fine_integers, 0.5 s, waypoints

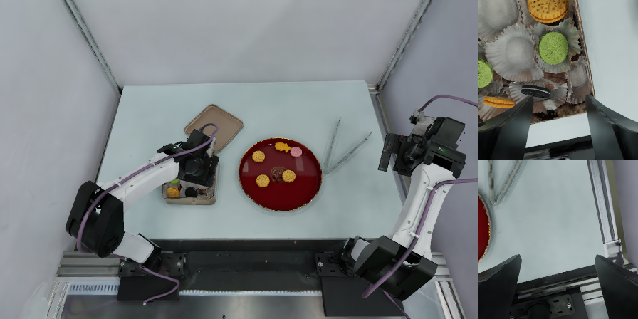R 225 -424 229, 55 -15 -82, -26 -97 0, 85. L 258 158 93, 37 -11 -92, -28 -96 0, 59. Camera -175 0 967, 51 3 -86, 1 -100 -3
22481,-42449,22899,28985,-3786,9038,8500,25804,15829,9321,29971,-4222,5938,5941

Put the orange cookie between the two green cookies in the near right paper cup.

22482,-42432,22893,29000,-3785,9041,8500,29695,-4640,5194,26493,-12360,5623,5976
